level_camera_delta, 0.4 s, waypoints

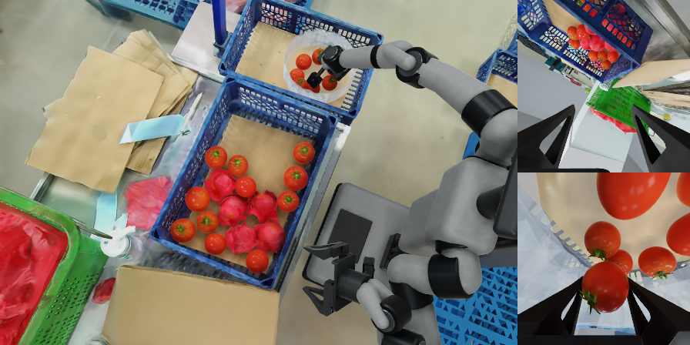R 280 1342 730, 35 91 20, -63 7 77, 62. L 104 897 21, -72 63 30, -1 43 -90, 89. Camera 1448, 0 97 25, 100 0 0

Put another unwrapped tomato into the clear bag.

R498501500500500501497
